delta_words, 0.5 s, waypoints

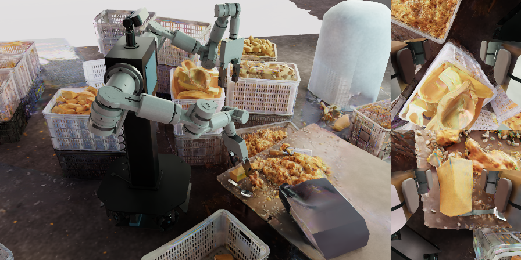R 272 1315 1523, 28 95 13, 54 -4 -84, 101. L 200 952 1905, -4 100 2, -78 -2 -63, 102. Camera 1675, 0 56 83, 100 0 0

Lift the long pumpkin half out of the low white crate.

R left 11 up 24 near 3 tipaway 0 close 1
